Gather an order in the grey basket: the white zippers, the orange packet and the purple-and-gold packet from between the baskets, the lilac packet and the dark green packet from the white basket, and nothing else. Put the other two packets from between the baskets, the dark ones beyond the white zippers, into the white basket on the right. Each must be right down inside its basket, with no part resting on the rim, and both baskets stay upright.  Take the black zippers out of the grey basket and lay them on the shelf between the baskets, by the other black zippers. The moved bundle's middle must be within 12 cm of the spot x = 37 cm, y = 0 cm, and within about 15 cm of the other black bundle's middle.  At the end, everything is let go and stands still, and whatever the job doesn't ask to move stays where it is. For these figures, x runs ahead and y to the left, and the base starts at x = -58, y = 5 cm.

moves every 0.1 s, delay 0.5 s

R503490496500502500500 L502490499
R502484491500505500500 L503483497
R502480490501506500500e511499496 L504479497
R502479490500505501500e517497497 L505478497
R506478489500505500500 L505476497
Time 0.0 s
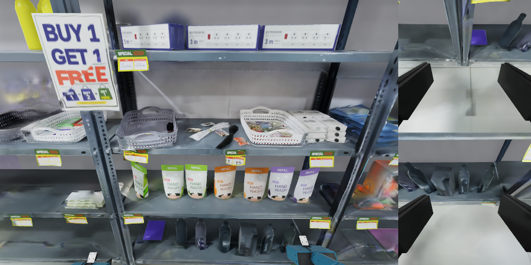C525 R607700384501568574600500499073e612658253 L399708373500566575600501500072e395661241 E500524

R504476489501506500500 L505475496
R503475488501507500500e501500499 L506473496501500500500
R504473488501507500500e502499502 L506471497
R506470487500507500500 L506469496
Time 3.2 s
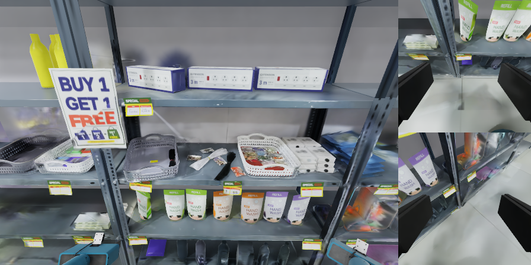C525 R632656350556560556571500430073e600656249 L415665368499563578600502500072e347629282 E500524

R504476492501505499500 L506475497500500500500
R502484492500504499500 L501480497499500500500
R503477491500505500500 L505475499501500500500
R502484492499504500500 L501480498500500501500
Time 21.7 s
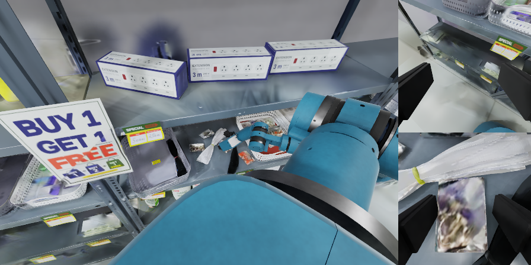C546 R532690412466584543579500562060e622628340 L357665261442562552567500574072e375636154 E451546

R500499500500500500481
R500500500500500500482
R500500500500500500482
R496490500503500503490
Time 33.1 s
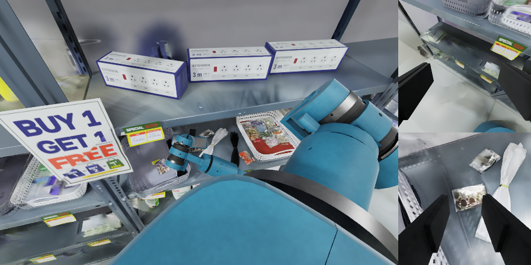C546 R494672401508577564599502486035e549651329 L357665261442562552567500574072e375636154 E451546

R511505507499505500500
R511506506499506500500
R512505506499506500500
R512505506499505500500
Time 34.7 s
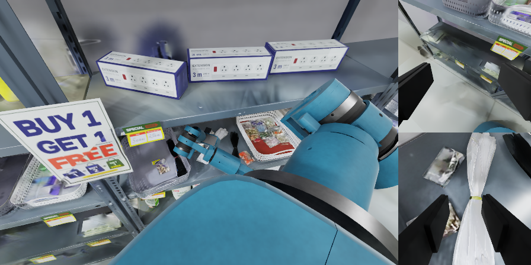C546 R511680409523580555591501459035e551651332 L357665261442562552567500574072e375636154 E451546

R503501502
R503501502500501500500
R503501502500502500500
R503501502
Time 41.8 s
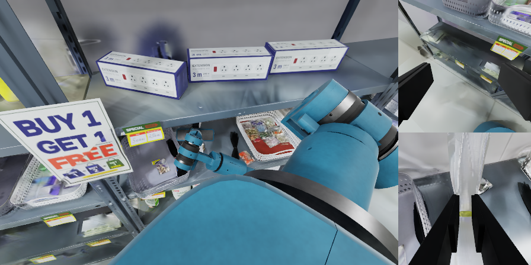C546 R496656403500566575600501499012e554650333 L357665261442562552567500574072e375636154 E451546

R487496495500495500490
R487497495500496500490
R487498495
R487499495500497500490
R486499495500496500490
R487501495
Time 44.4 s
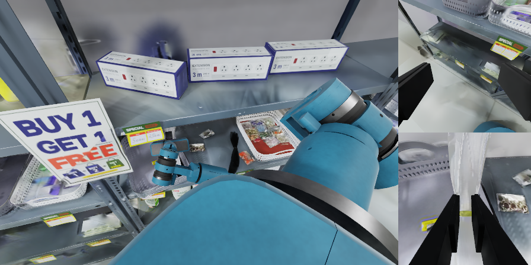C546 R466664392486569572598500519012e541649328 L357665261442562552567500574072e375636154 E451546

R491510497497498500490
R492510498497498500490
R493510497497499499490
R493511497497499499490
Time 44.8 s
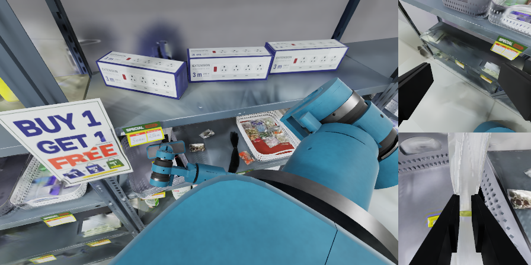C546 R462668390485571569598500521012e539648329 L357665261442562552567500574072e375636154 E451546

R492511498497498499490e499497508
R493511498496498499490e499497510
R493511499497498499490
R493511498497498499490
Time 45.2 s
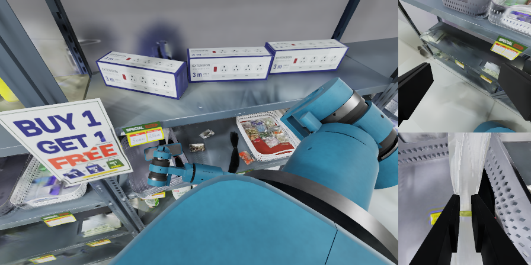C546 R458673389484574565597501523012e538648329 L357665261442562552567500574072e375636154 E451546

R494512498496498499490
R494511498496498499490
R495510499497499499490
R497507499
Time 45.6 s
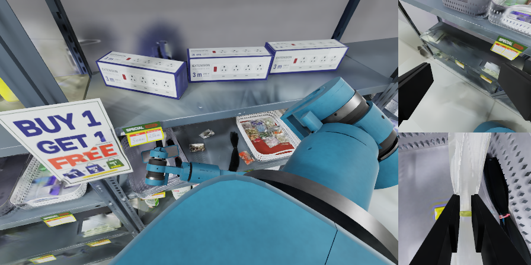C546 R454678388483578560596501527011e536647331 L357665261442562552567500574072e375636154 E451546

R497505499498499500490
R497505499e500497508
R499503500499500500519e501498508
R500500501500500499519
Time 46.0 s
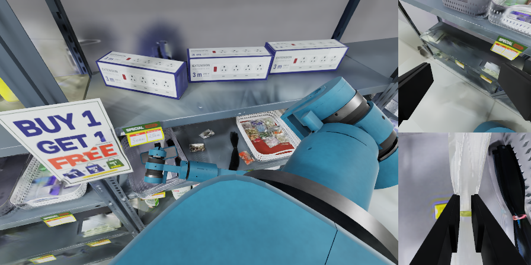C546 R452683387483581556596501529011e535646332 L357665261442562552567500574072e375636154 E451546

R500499501500500500513
hold
hold
hold
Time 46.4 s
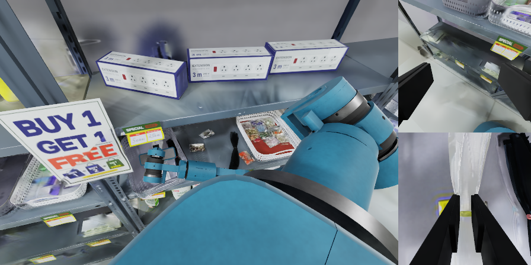C546 R451685386482582554595502530014e535646333 L357665261442562552567500574072e375636154 E451546

R506492500501499500500
R512484500
R515485501502498499500
R516487502503498499500
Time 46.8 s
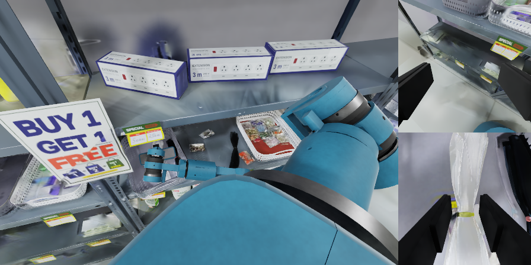C546 R451685387482582554595501530030e535646334 L357665261442562552567500574072e375636154 E451546

R510494502
R503499501
hold
hold
hold
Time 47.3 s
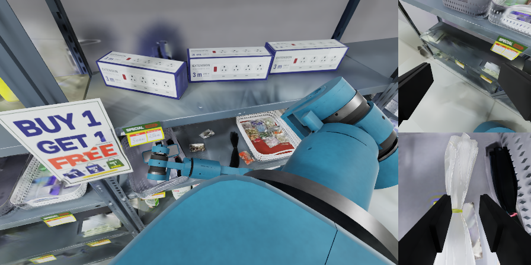C546 R456679387481581556595500532030e538646335 L357665261442562552567500574072e375636154 E451546

R504500501500499499500
R508501502500498498500
R509501502500499498500
R508501502500499498500
R506501502500499498500
R506501502501499498500
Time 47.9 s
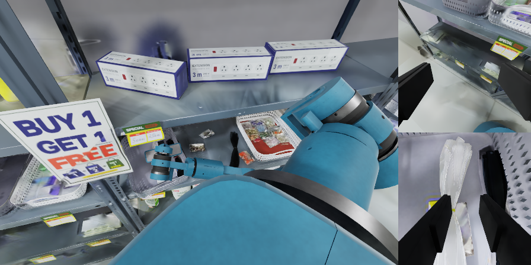C546 R457679387482581556595499532030e540647335 L357665261442562552567500574072e375636154 E451546

R506501502
R505501501500499499500
R504501501
R504501501500499498500
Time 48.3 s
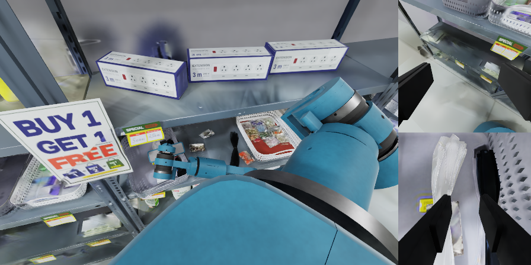C546 R461679388483581556594496534030e542647336 L357665261442562552567500574072e375636154 E451546

R504500501
R503500501499499499500
R503501500499499498500
R503500501
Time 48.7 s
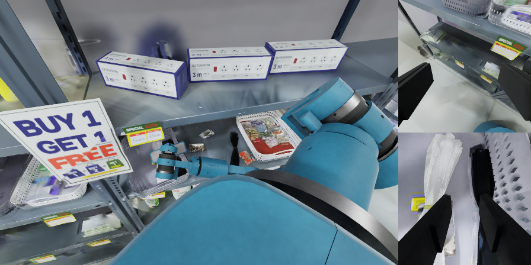C546 R463680389484581556593494535030e543647336 L357665261442562552567500574072e375636154 E451546

R503500501
R503500500500499499500
R502500500
R502500501
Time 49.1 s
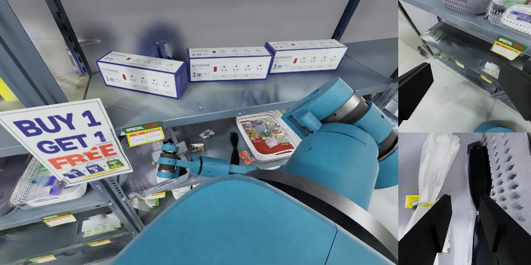C546 R465680389485582555593492537030e544647337 L357665261442562552567500574072e375636154 E451546

R503500501500499499500
R503501500
R502500500
R502500500500500499500
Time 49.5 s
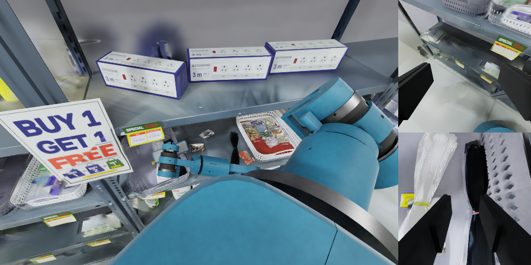C546 R465680389486582555592491538030e545647337 L357665261442562552567500574072e375636154 E451546

R502500501500499498500
R502500501
R502500500
hold
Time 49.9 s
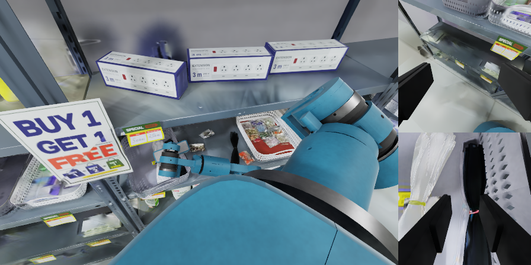C546 R466681389486582555592490538030e545647338 L357665261442562552567500574072e375636154 E451546

hold
hold
hold
R500501501
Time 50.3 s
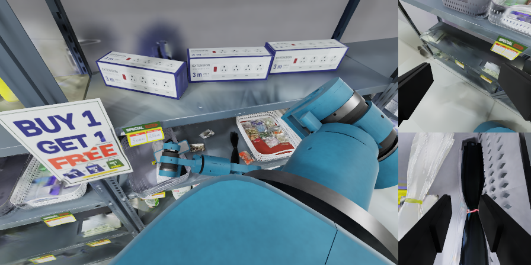C546 R467681389487583555591488539030e545647338 L357665261442562552567500574072e375636154 E451546

R500502501499500500500
R501502500
R501501500
R502502500499500499500
R501502501
R500501501
R501501500
R501502500
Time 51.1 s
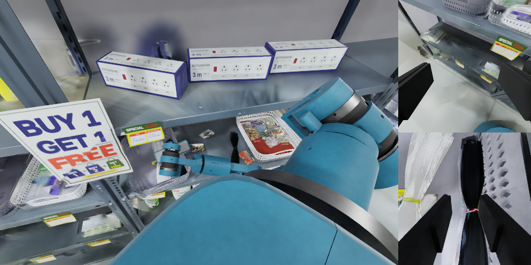C546 R468681389487583554591489539030e546647338 L357665261442562552567500574072e375636154 E451546

R501502500499501499500
R501502500
R501502501
R501502500
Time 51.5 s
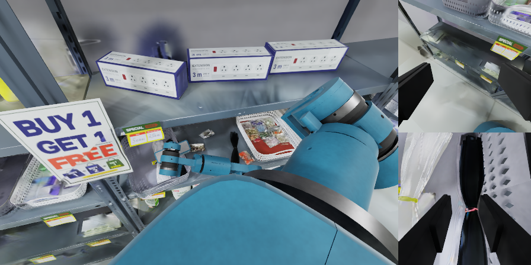C546 R468682390488584553591488540030e546647338 L357665261442562552567500574072e375636154 E451546

hold
R501501500499500500500
R501502501
R501502501
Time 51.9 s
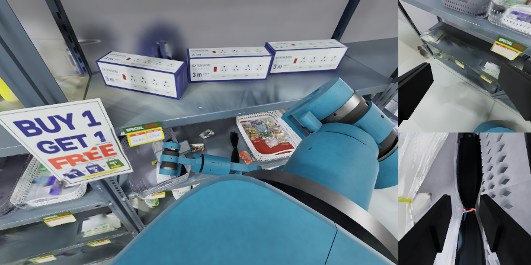C546 R469683390489584553591487539030e546647339 L357665261442562552567500574072e375636154 E451546

R501502500499500499500
R501502500
R501502500
hold
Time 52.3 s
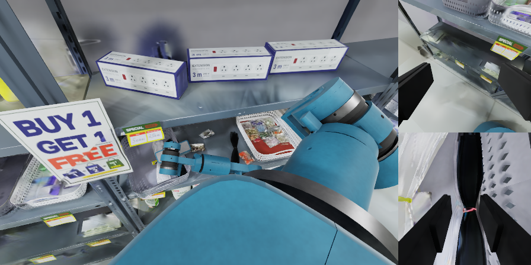C546 R469684390489585552591488539030e546647339 L357665261442562552567500574072e375636154 E451546

R501501500
R500502500499500500500
R500502500
hold
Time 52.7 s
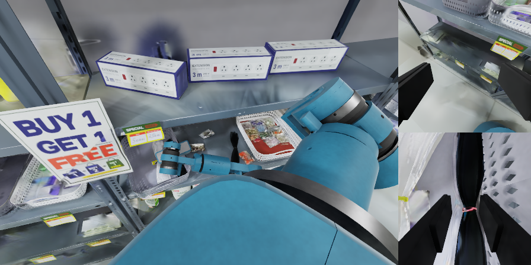C546 R469685390490585551591488539030e546647339 L357665261442562552567500574072e375636154 E451546

R500501500499501500500
R500502500
R500502500499500499500
R501502500
R500502500
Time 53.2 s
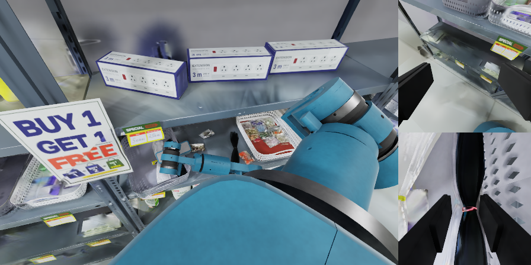C546 R469686390490586550591488539030e546647339 L357665261442562552567500574072e375636154 E451546

R500502500
R500502500499500500500
R500500500500500500500
R500500500
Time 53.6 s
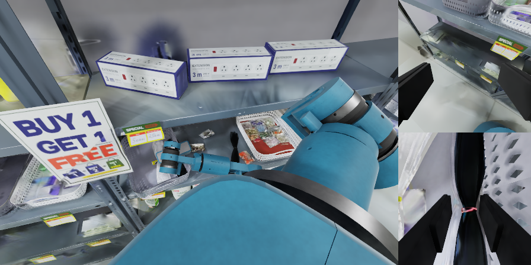C546 R469687390490586550591488539030e546647339 L357665261442562552567500574072e375636154 E451546

hold
hold
hold
hold
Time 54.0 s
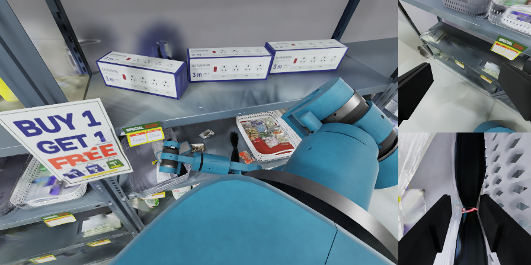C546 R469687391491586549591487539030e546647339 L357665261442562552567500574072e375636154 E451546

R500500500499500500470
R500500500499500500470
R500500500500500500482
hold
hold
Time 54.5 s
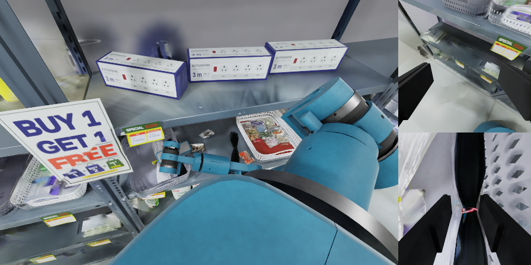C546 R469687391491586550591487539030e546647339 L357665261442562552567500574072e375636154 E451546

hold
hold
R500495500501500501500
R499491499502500502500
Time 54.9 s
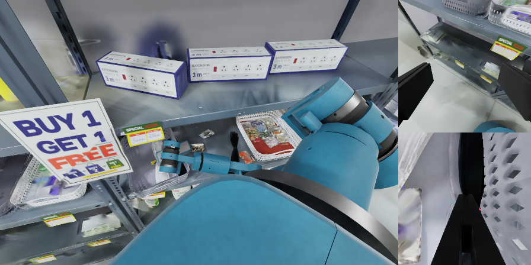C546 R469687391490586549591488540000e546647339 L357665261442562552567500574072e375636154 E451546

R499486499503500503500
R499482499504500504500
R499476498506500506500
R500472498507500507500
R503467498508501507500
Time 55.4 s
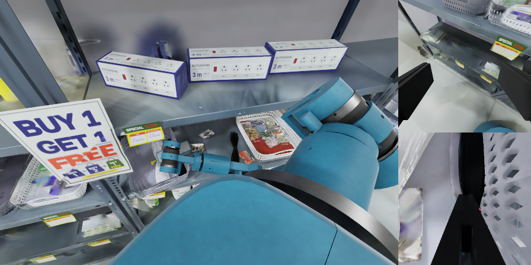C546 R469686390490586550591488540000e546647339 L357665261442562552567500574072e375636154 E451546

R504462499509502508500
R507463500508504508500
R511466501507505507500
R515475503504505505500
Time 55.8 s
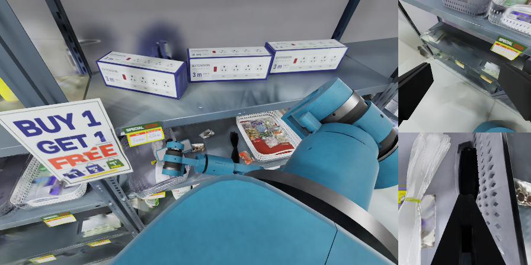C546 R469677390484581556592492539000e548648338 L357665261442562552567500574072e375636154 E451546

R517483504502506504500
R510491502501504502500e501502493
R502498500e499502493
hold
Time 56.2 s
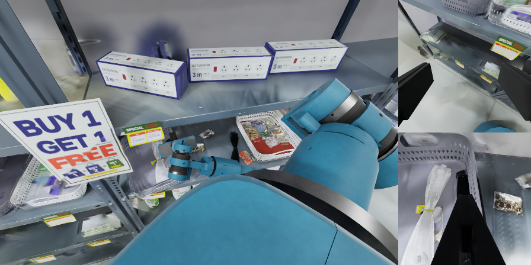C546 R471662390478571567594498534000e551648336 L357665261442562552567500574072e375636154 E451546

hold
hold
R498505500499499499514
R495511499497498499508
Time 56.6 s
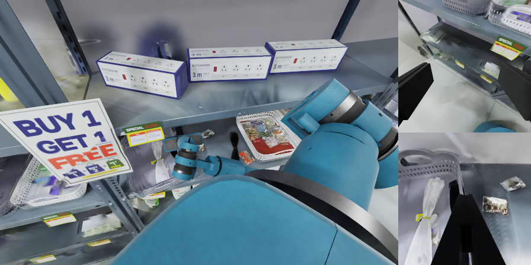C546 R477656391480568570596501527000e552649335 L357665261442562552567500574072e375636154 E451546

R494513499497498499500
R495512499497498498500
R495512499497499498509
R495512499497499499509
R495513499497499499500
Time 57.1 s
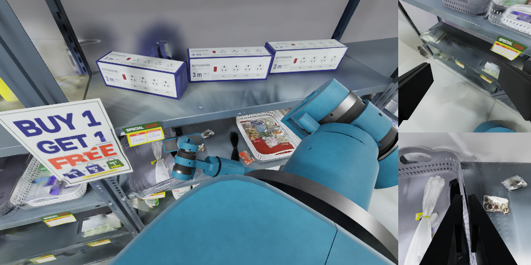C546 R476658391479570569596501528010e552649335 L357665261442562552567500574072e375636154 E451546

R495513499497499499500
R495512499498499498510
R495511500498499498510
R495511500498499499500
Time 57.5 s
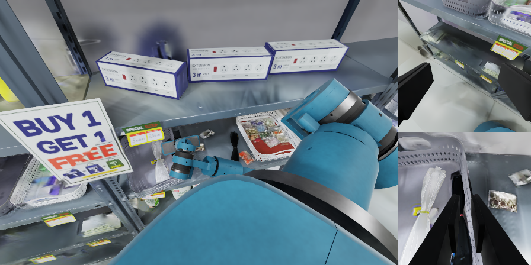C546 R474664390479573565595500531016e551649335 L357665261442562552567500574072e375636154 E451546

R496509500498499499500
R497508499
R498504500e497501495
R499505500499500498500
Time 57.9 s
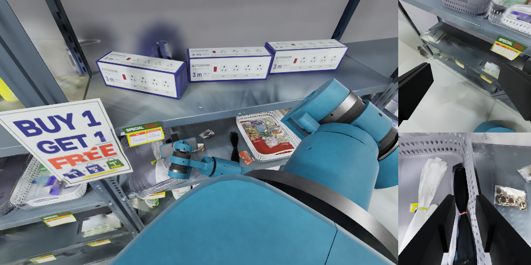C546 R472669390480576562595499532023e551649334 L357665261442562552567500574072e375636154 E451546

R498507499498499497500
R498506500499498498500
R499505501499499498500
R499505500499499498500
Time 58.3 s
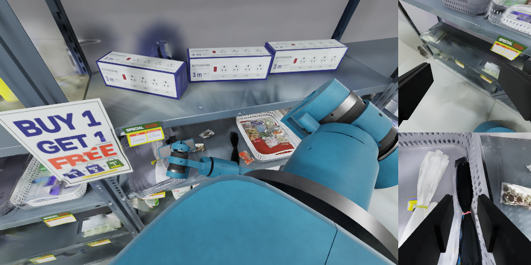C546 R470672390480577560594498533025e550649334 L357665261442562552567500574072e375636154 E451546

R498504500499499498500
R499505500
R499504500500499499500
R499503500499499498500
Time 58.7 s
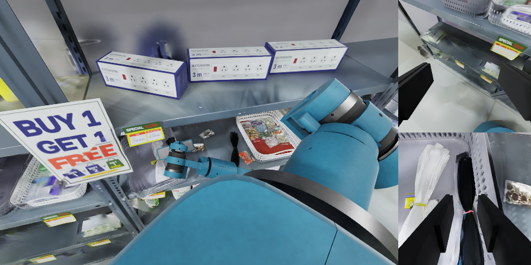C546 R469675389482579558594496535025e549649334 L357665261442562552567500574072e375636154 E451546

R499503501
R499502501
hold
R500502500500499499500
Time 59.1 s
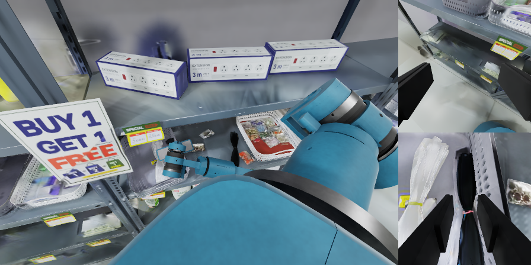C546 R469677390483580557593494536025e548649334 L357665261442562552567500574072e375636154 E451546

R499502500
R500502500500499498500
R500502500
R499502500500499499500
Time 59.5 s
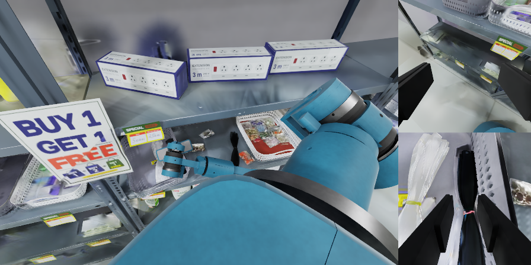C546 R469678390484581557593493536025e547649335 L357665261442562552567500574072e375636154 E451546

R499502500499499499500
R500502501499499498500
R500502501
R499502500
